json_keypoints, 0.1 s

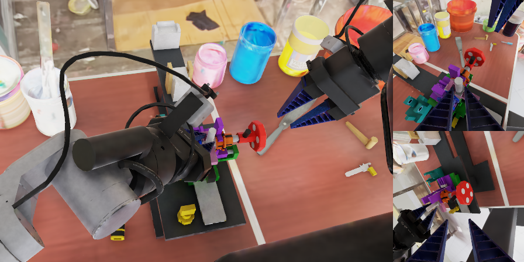R 346 -138 318, 10 59 -80, -37 -73 -58, 37. L 354 5 276, 39 -76 -51, -89 -46 1, 20. Camera 38 198 856, 49 -26 -83, -28 -95 14
{"right": {"points": [333.7, -208.2, 414.3, 356.3, -117.3, 334.1, 335.2, -158.4, 301.5]}, "left": {"points": [307.0, 96.5, 337.5, 336.6, -4.5, 276.5, 372.0, 14.0, 276.3]}}

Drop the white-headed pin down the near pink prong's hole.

{"right": {"points": [316.2, -119.2, 417.3, 338.7, -47.5, 319.5, 326.0, -98.2, 296.1]}, "left": {"points": [300.2, 109.6, 345.9, 329.8, 8.3, 285.3, 365.4, 26.8, 285.1]}}
